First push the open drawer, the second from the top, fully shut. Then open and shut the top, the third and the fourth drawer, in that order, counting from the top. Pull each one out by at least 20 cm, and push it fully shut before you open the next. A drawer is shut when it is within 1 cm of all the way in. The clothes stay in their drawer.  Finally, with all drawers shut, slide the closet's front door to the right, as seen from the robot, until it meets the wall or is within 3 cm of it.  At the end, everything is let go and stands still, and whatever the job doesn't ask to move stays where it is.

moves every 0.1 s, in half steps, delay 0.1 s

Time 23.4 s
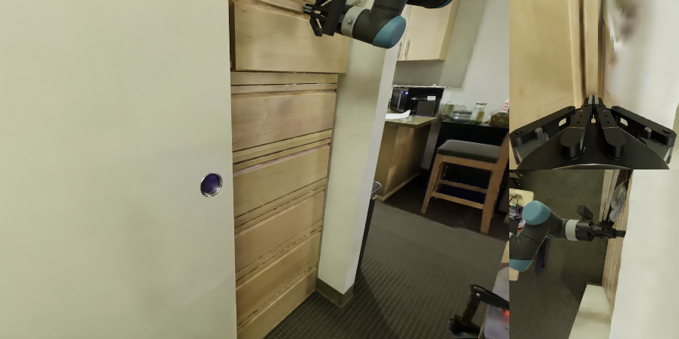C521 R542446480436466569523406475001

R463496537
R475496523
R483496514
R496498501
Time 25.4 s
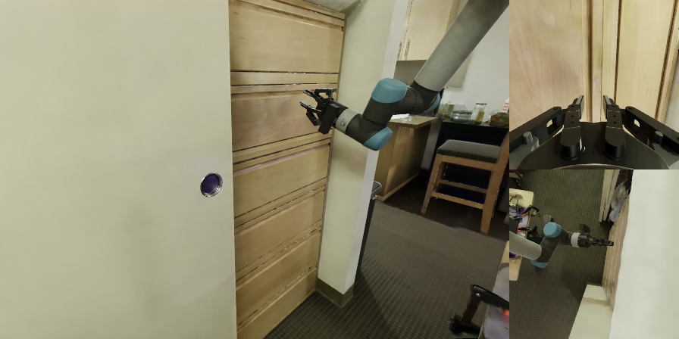C521 R546523476436466569523406475031

R489750509
R486734514
R481720515
R478686518
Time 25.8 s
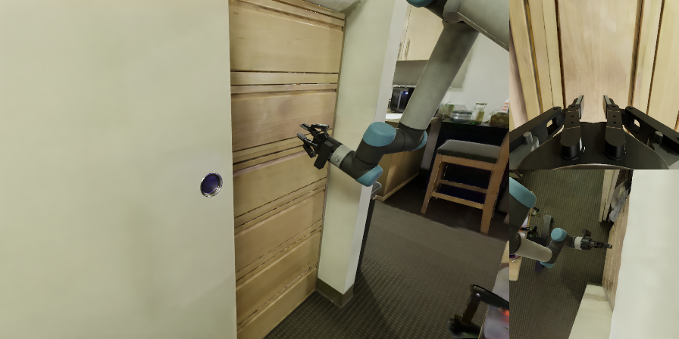C521 R545552477436466569523406475031

R477660519
R478620518
R480588516
R485556510
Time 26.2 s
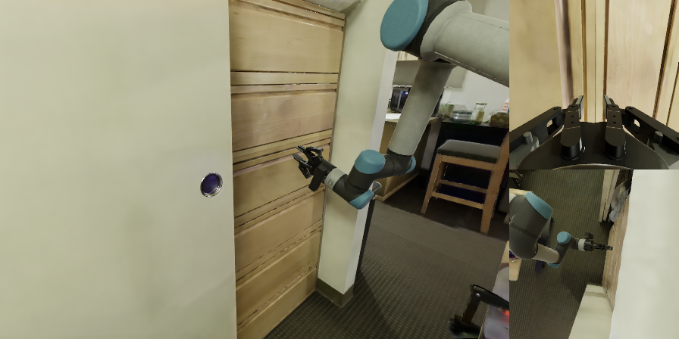C521 R543570480436466569523406475031

R489532506
R491518502
R494510499
R494506499
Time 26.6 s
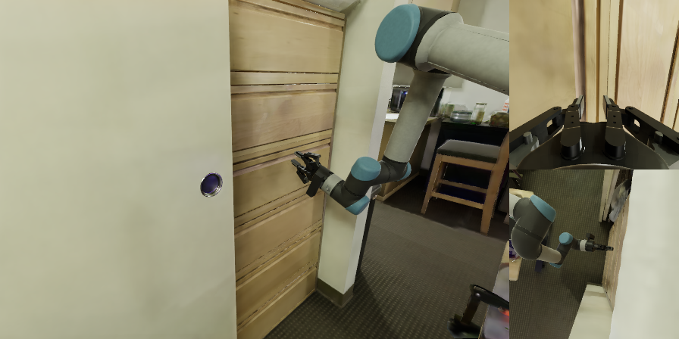C521 R542573481436466569523406475031

R496504498
R496504498
hold
hold
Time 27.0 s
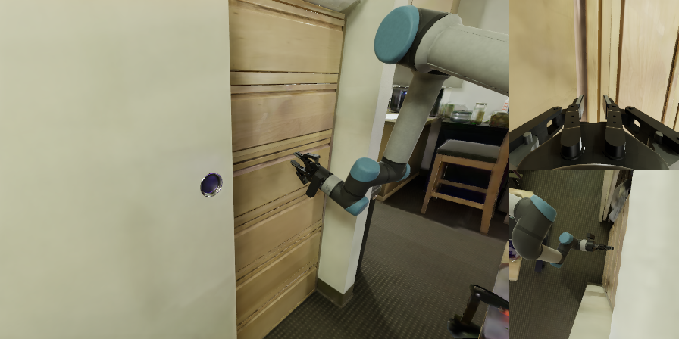C521 R542574480436466569523406475031

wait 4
R493490508
R488484514
R482480522
R477476526
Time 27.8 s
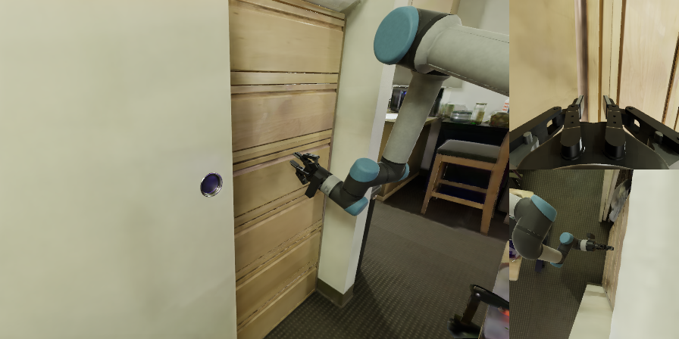C521 R541574481436466569523406475031

R477478526
R477482526
R482484522
R484486518
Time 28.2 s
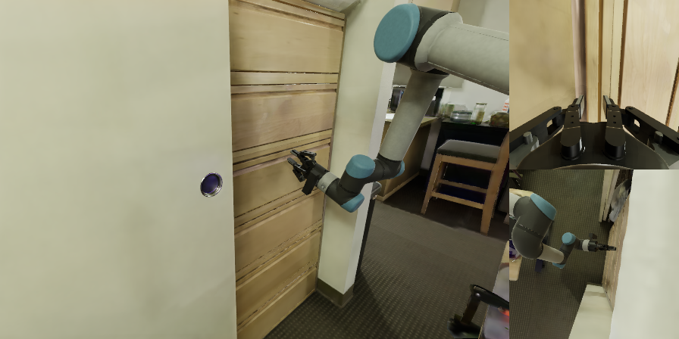C521 R538572484436466569523406475031

R488488514
R492488509
R495480509
R495470509
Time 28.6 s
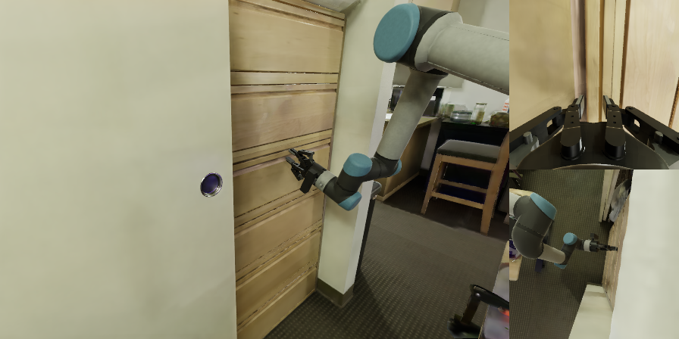C521 R537572485436466569523406475031

R496464511
R496462511
R496468508
R498466510
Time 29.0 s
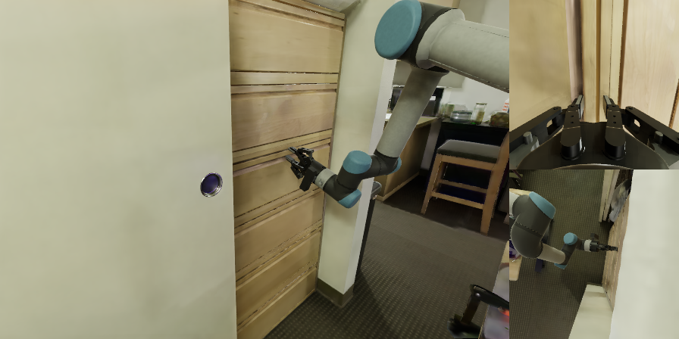C521 R537570486436467570522405476031

R501466507
R505464506
R514462499
R522462490505500503500
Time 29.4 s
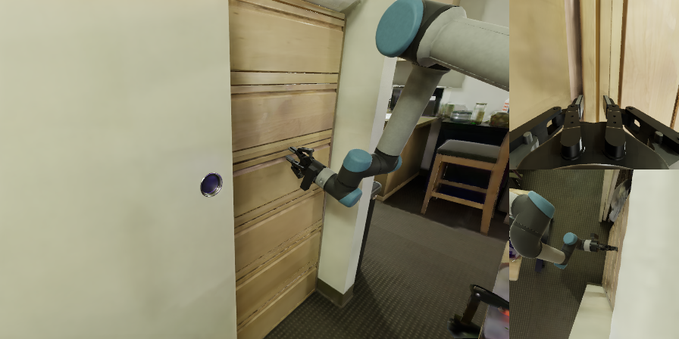C521 R537570485436469570522405477032

R535460477505500503500
R545460466505500503500
R558460451
R569462439504500502500
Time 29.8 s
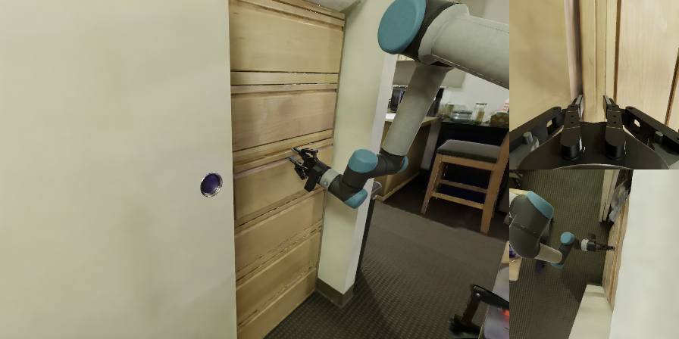C521 R541570481436470570521405478032

R579462429503500500500
R587464420502500499500
R592466413500502497500
R594468409499502496500
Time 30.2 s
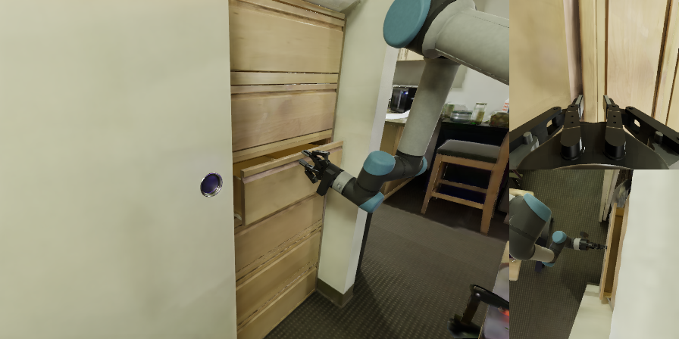C521 R551570470435472571520404480032

R597470407498502494500
R597472407497502493500
R597474407495500491500
R595476408494500489500
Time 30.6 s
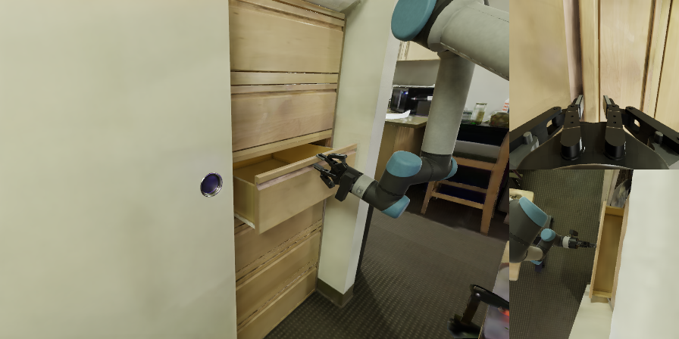C521 R561570460434476572517403484032

R586478418494500489500
R578478427495500491500
R559486442497502493500
R545494456
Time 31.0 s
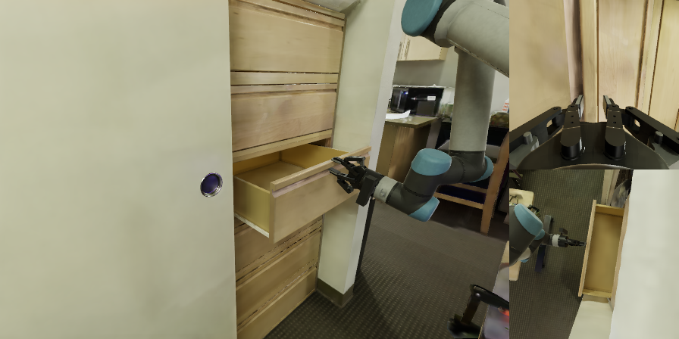C521 R572569447433484572512401489032

R529504469
R520512477
R515514483
R513512487
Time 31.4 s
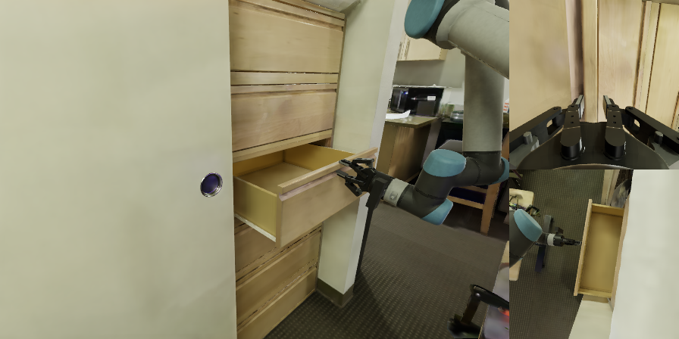C521 R575570443433484573511401488031

R513502487500500500469
R513492487500500500469
R512490490499500498469
R509492492
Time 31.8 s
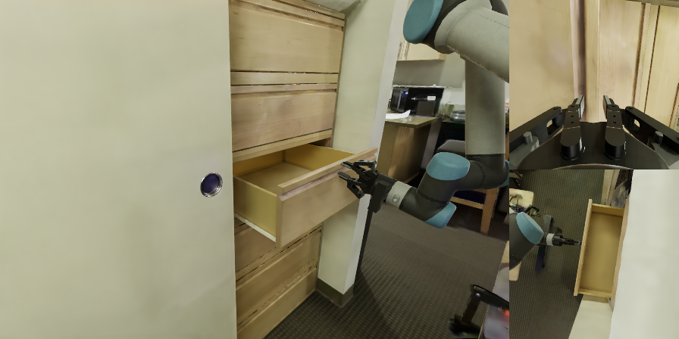C521 R576571442433484573511401488021

R507492497500500500479
R504494499500500500493
R503496500
R503496500
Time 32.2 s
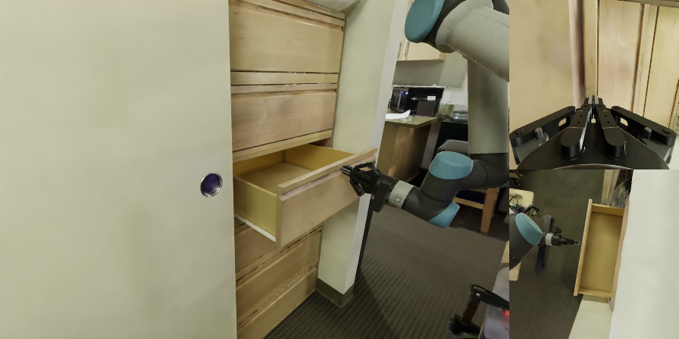C521 R577570441433484573510401488001

R501496502
hold
hold
hold
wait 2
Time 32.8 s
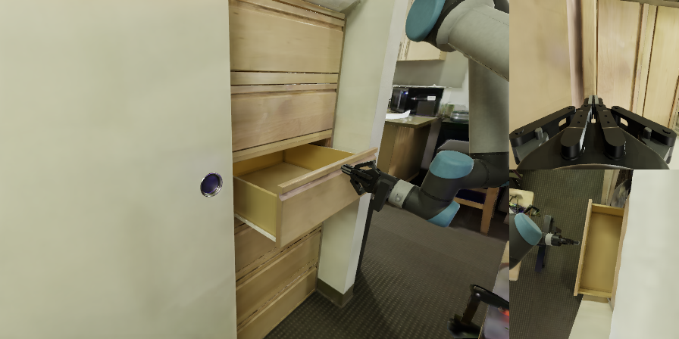C521 R577570442433484573511401488001

hold
R494502505
R489502512
R485500517
R481500521
R478500523
R476500524
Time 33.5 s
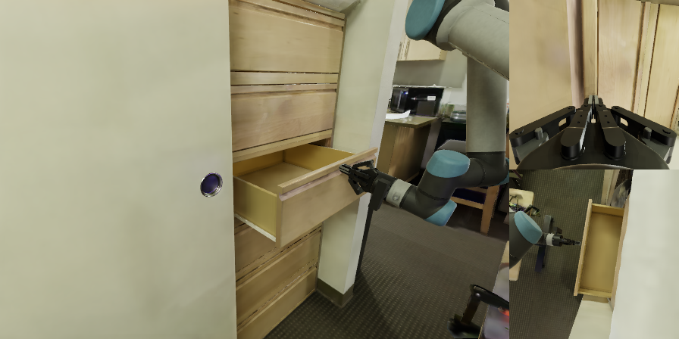C521 R576570443433484573511401489001

R471500528
R468498534
R454498548
R441498560
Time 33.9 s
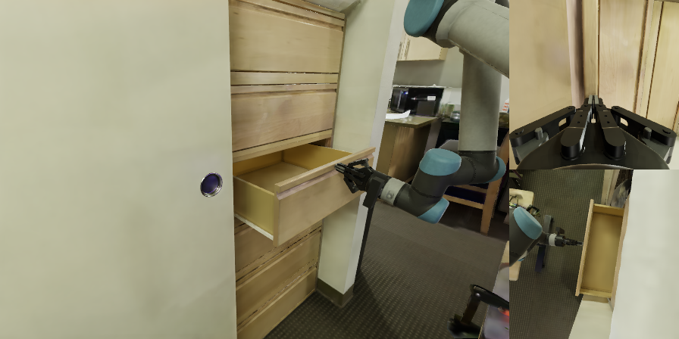C521 R573570447433484573511401489001

R421498584
R405500602
R389500617
R378498629
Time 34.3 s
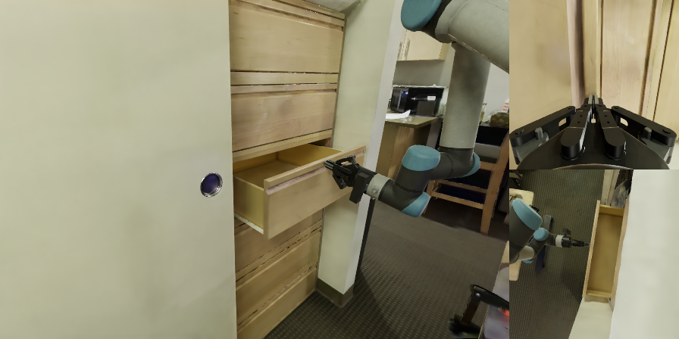C521 R565570455433484573511401489001

R376498630
R376496630
R389496617
R399496604
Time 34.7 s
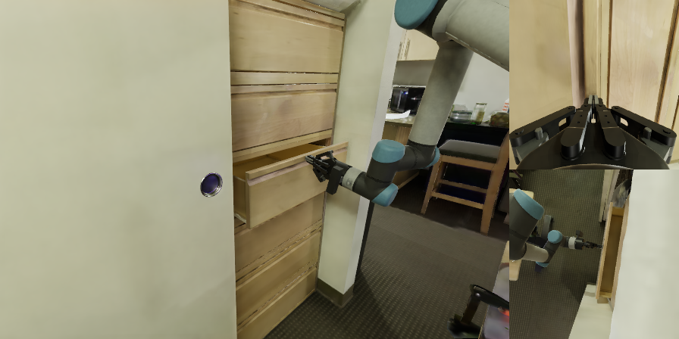C521 R549570473433485573511401489001

R418498584
R435498565
R451500547
R464500534
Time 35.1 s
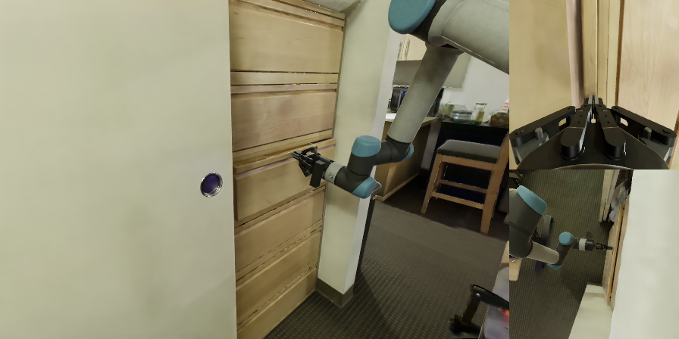C521 R540570482433485573511401489001

R476500522
R484500513
R497502500
R506504488
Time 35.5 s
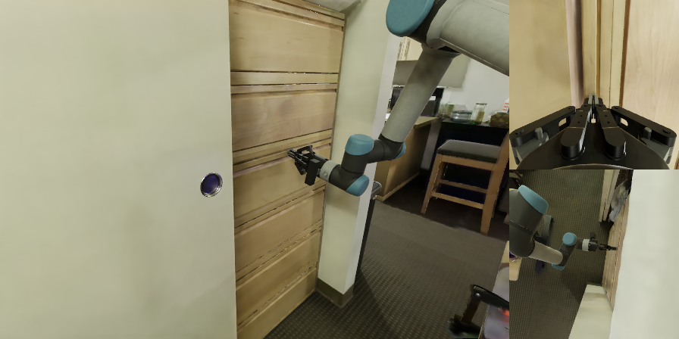C521 R538570485433485573511401489001

R523524468501500502530
R538546454501500502530
R547592447507500505530
R552632443509500508530
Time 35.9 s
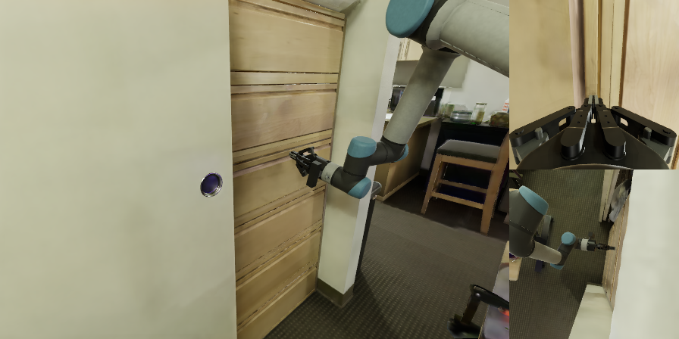C521 R541573481433483573511401488010

R545676451513500513521
R537708457517500515506
R525728470518500516500
R513740482518500516500
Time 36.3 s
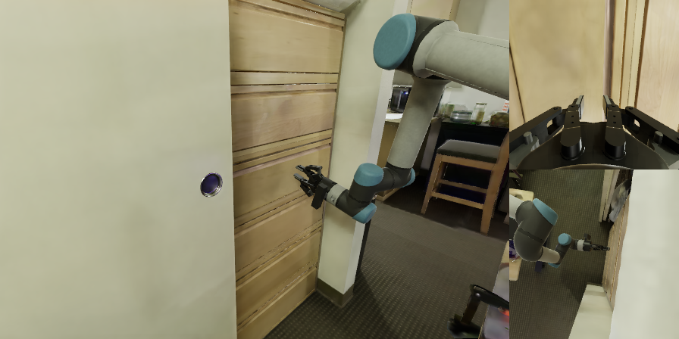C521 R546593476435476572516403482031

R501732494516500513500
R492722506513500513500
R483690514509500508500
R477662519505500506500
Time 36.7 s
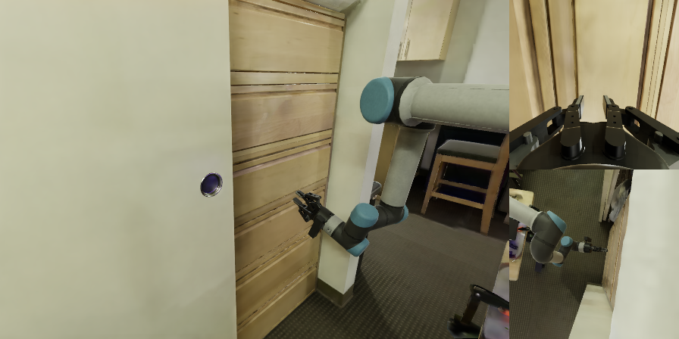C521 R546617477436468570521405477031

R475620520
R477588519
R483556511
R488534504
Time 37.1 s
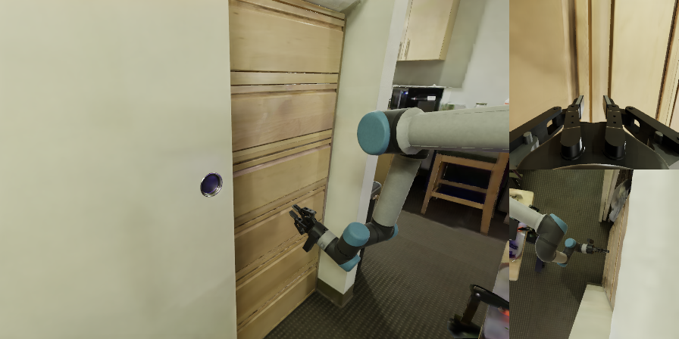C521 R543633480437466570523406475031

R493520501
R496514495
R498510494
R498508494
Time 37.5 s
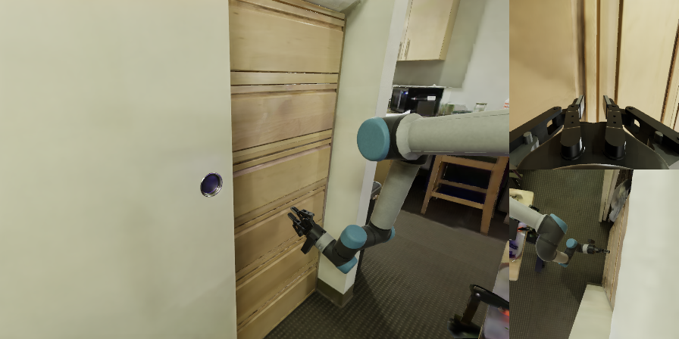C521 R542635480437466570523406475031

R499504496
hold
hold
hold
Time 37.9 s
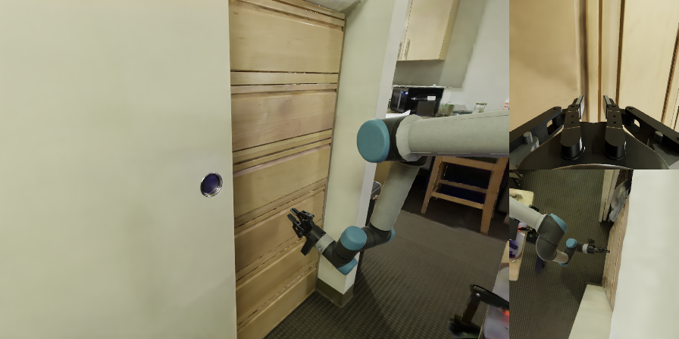C521 R542636480437466570523406475031

hold
R493492508
R487484516
R482480522
R477476529
R475478530
R475480530
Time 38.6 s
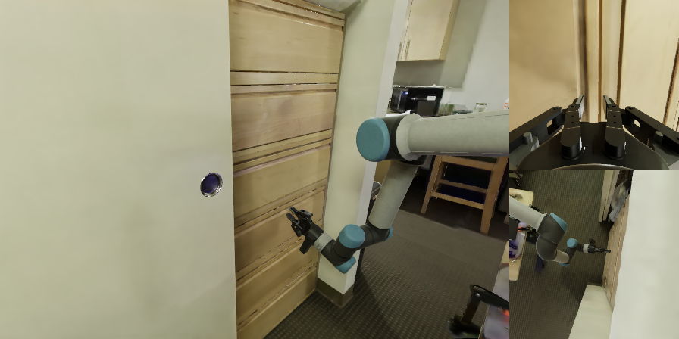C521 R540635482437467570523406476031

R479482525
R482484522
R488486517
R491486515
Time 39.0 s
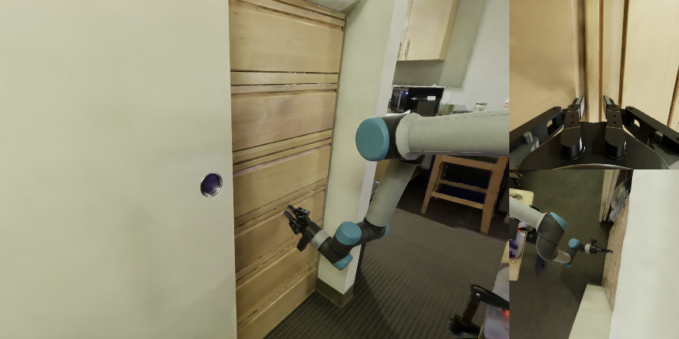C521 R538634484437467570523406476031

R491478515
R493470516
R491464518
R491464518
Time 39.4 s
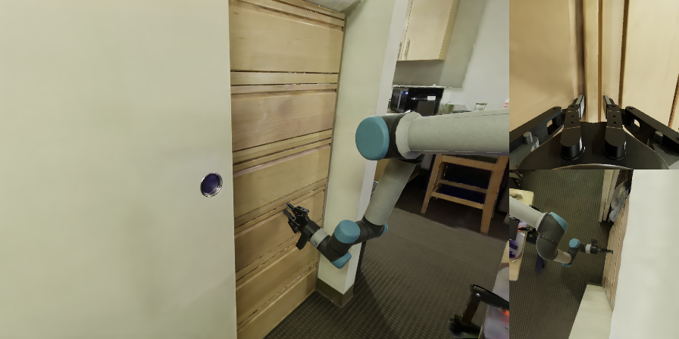C521 R537633485437466570523406476031

R491468515
R491470515
R496468514
R502466512
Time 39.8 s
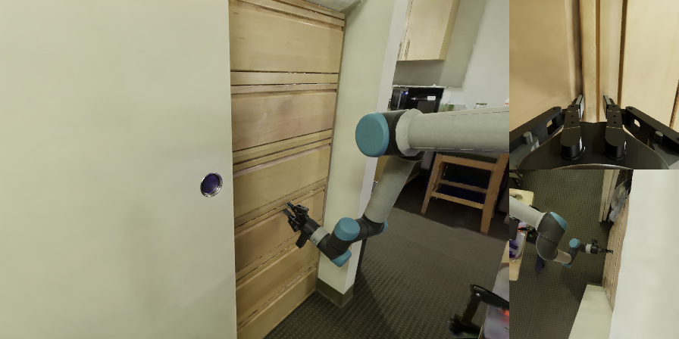C521 R537632485436468570522405477031

R511464501506500501500
R521462494507500502500
R535462477507500502500
R546462465507500502500
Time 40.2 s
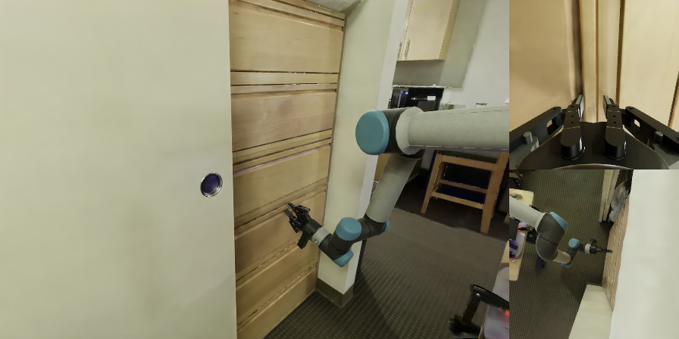C521 R539632483436469570522405478032

R563462447506500501500
R574464433503500500500
R587466420500500497500
R597468409499500496500
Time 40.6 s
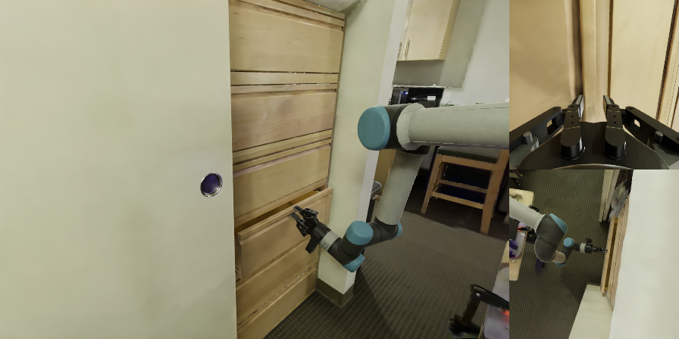C521 R546632475436470571521404479032

R603470402497500493500
R607472396495500491500
R607474396491500489500
R607476396490500488500
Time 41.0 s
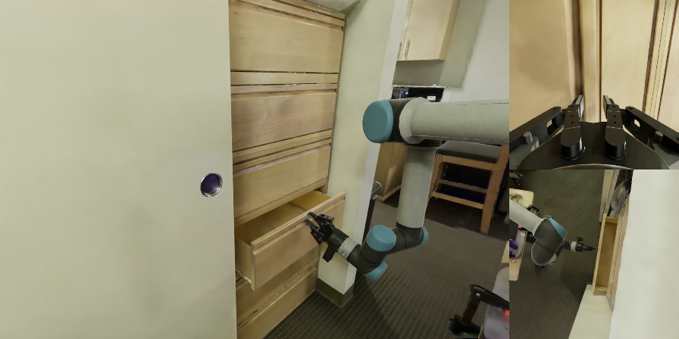C521 R560632460434477572517403484032

R595476408489500486500
R586478418489500486500
R567486436493500488500
R550494450495500491500
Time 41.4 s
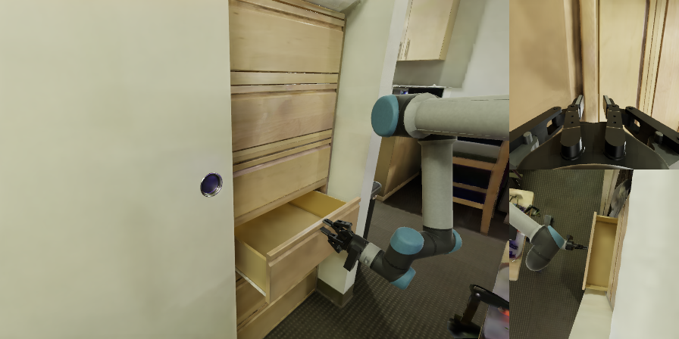C521 R572632448433486573511401491032

R534502465
R522512477
R516514485
R513514487
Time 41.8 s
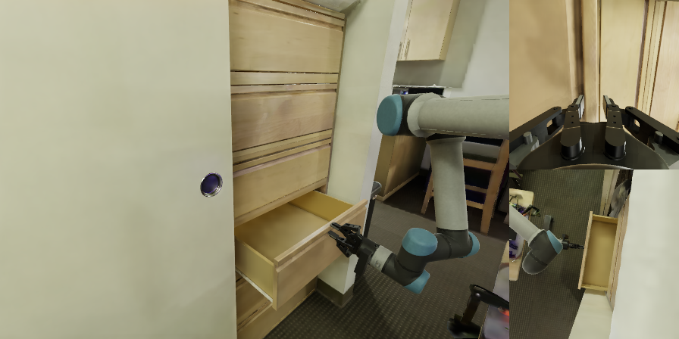C521 R575632444433488573508401492031

R512502490500500500469
R512492490500500500469
R509488492500500500469
R509490495
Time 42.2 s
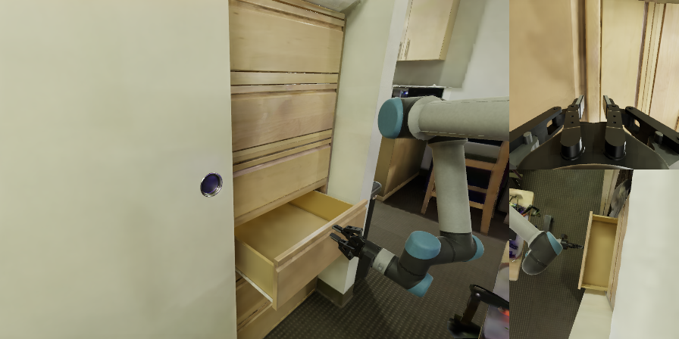C521 R576633442433488573508401492021

R504492499501500502479
R504494502503500500493
R504494505
R503496503
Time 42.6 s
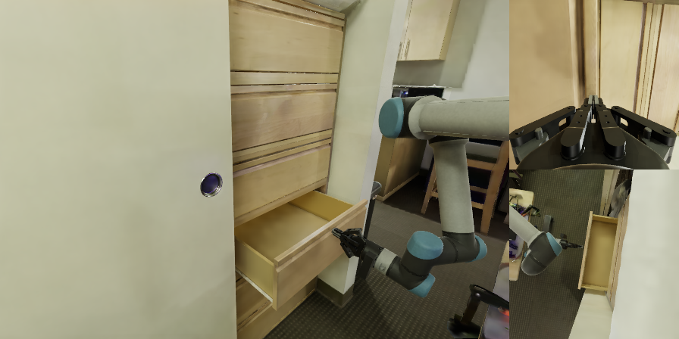C521 R577632441433488573508401491001

R503498503
hold
hold
hold
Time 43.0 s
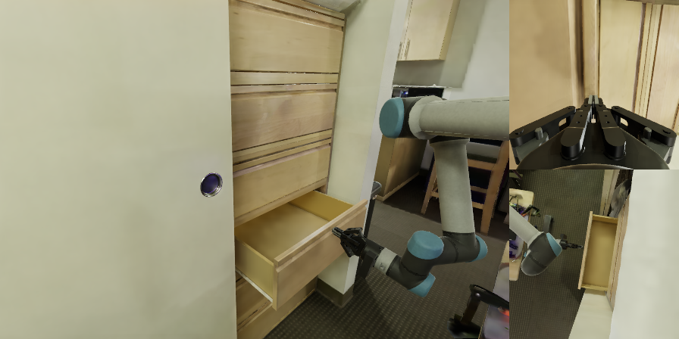C521 R577632442433487573508401490001

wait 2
R494500505
R490500510
R484500515
R481498521
R479498522
R478498523
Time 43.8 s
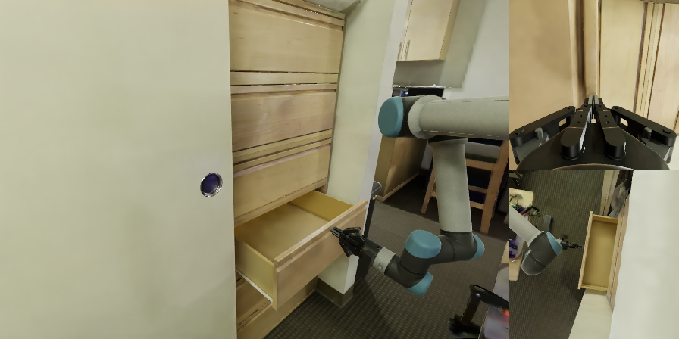C521 R576632443433488573508401491001

R474498528
R468498534
R453496550
R441496563
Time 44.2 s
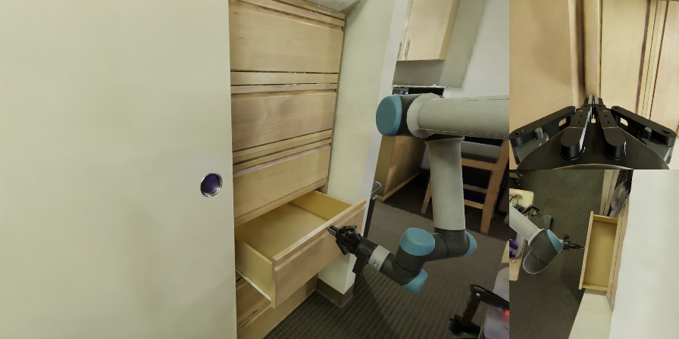C521 R573633446433488573508401491001

R421496587
R403496603
R389496620
R378494632
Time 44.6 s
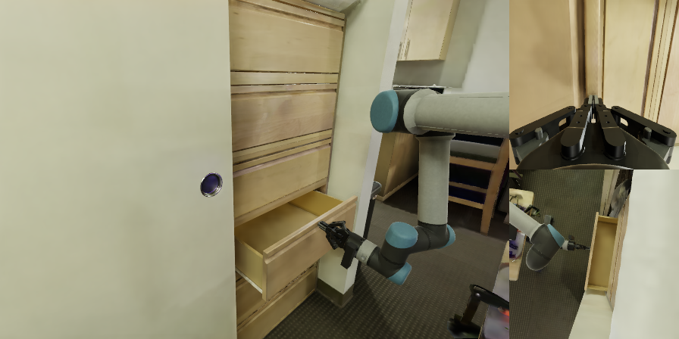C521 R564633456433488573508401491001

R376494633
R376492633
R389492620
R399492607
